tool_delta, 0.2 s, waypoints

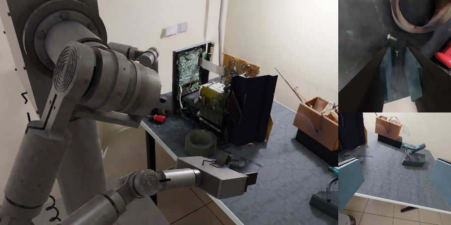R 178 556 569, 78 38 49, 60 -26 -75, 82. L -67 754 1158, 0 100 0, 9 0 -100, 15. Camera 768, 0 55 84, 100 0 0

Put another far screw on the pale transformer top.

L500500500500500500485
